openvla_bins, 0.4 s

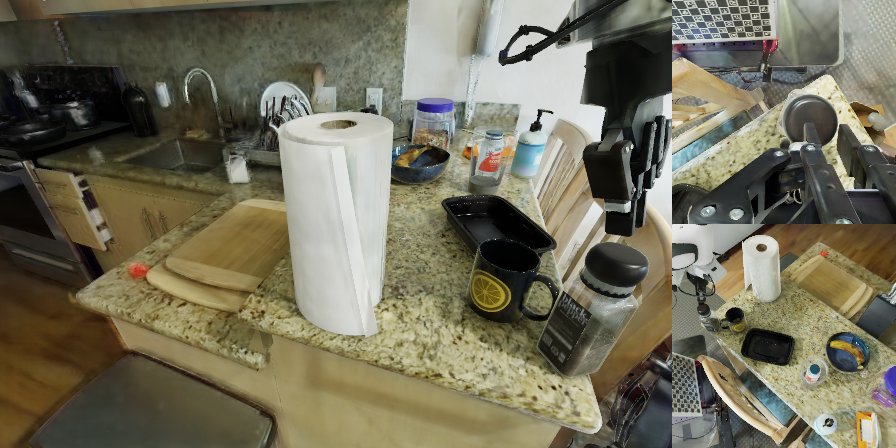R 289 -6 325, 20 94 29, -81 32 -48, 19. Camera 388, -3 -85 -52

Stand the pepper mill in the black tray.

132 133 125 134 126 132 56
